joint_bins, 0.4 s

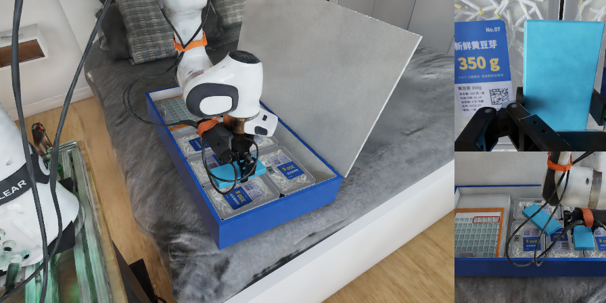R joints 14 50 1 -128 22 173 -10, 429 111 84, -12 5 -99, -5 100 6, 67. Camera 216 -453 682, 24 72 -65, 91 -40 -11

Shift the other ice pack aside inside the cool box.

127 127 129 127 128 126 127 255
